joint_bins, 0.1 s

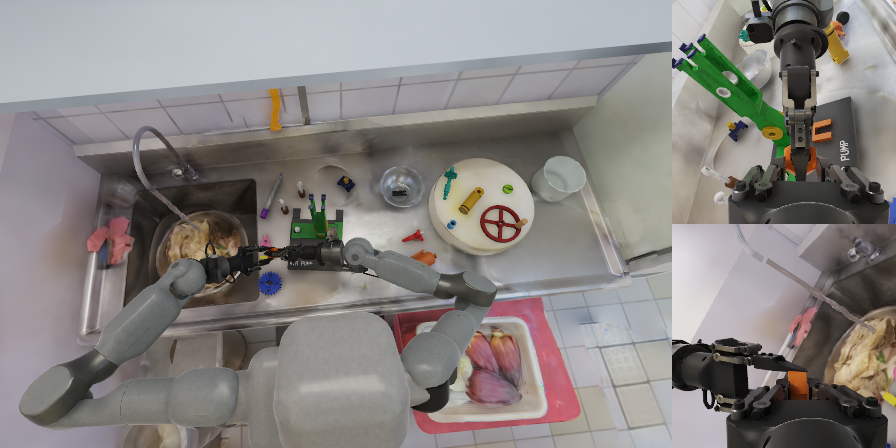R joints -24 48 -37 107 105 -21 -5, 390 168 187, 15 97 -21, 48 -26 -84, 18. L joints -13 -3 65 -122 -22 -4 30, 387 153 191, 34 -73 -60, -86 3 -51, 34. Camera 75 -44 1285, 34 -2 -94, -10 -100 -2

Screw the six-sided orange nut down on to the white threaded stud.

128 128 128 128 128 128 128 0 128 128 128 129 128 126 129 133
